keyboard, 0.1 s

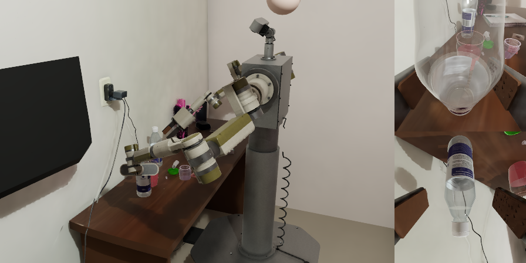R -159 705 1888, -71 67 -23, 31 0 -95, 83. L -241 740 1525, -5 45 89, 100 0 5, 65. Camera 878, 0 34 94, 100 0 0

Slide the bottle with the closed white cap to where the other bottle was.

L> f6 s1 x41
